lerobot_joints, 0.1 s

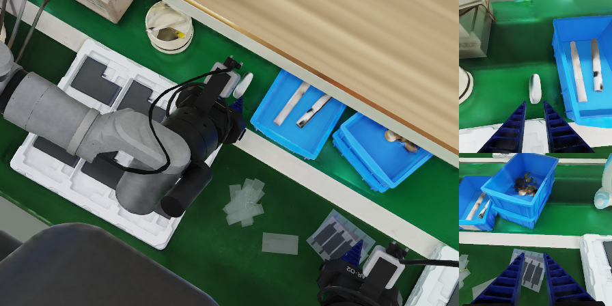R joints -21 -81 72 -148 21 68 8, 299 -245 138, 77 5 -64, 6 -100 -1, 30. L joints -52 38 -81 -108 -2 76 -7, 423 76 61, 74 -4 -67, -6 -100 0, 28. Camera 177 -64 1038, 15 9 -98, 51 -86 0
{"right_j1.pos": -21.1, "right_j2.pos": -80.9, "right_j3.pos": 71.8, "right_j4.pos": -147.5, "right_j5.pos": 21.3, "right_j6.pos": 68.1, "right_j7.pos": 7.9, "right_grip.pos": 29, "left_j1.pos": -51.6, "left_j2.pos": 38.2, "left_j3.pos": -81.4, "left_j4.pos": -107.7, "left_j5.pos": -1.7, "left_j6.pos": 76.5, "left_j7.pos": -6.6, "left_grip.pos": 27}

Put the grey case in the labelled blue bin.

{"right_j1.pos": -21.1, "right_j2.pos": -80.9, "right_j3.pos": 71.8, "right_j4.pos": -147.5, "right_j5.pos": 21.3, "right_j6.pos": 68.1, "right_j7.pos": 7.9, "right_grip.pos": 29, "left_j1.pos": -51.5, "left_j2.pos": 35.9, "left_j3.pos": -81.3, "left_j4.pos": -102.9, "left_j5.pos": -1.8, "left_j6.pos": 75.4, "left_j7.pos": -7.7, "left_grip.pos": 27}
